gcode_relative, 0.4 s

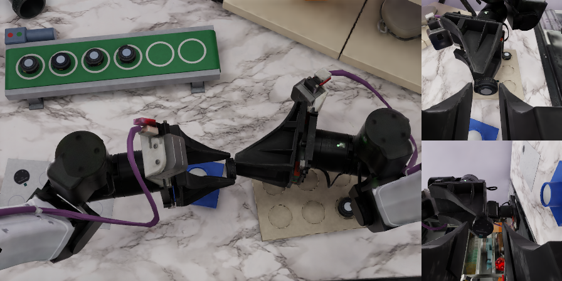R 268 -32 127, 16 99 -2, -2 -2 -100, 44. L 251 -3 142, 19 -98 -1, -98 -19 0, 30. Camera 23 18 853, 35 0 -94, 3 -100 1

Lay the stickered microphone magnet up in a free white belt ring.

T1 G91 G1 X4.3 Y-47.2 Z1.0 A-13.7 B-5.0 C2.4 S44.5
T2 G91 G1 X32.0 Y20.8 Z-3.5 A7.7 B7.1 C8.7 S0.0
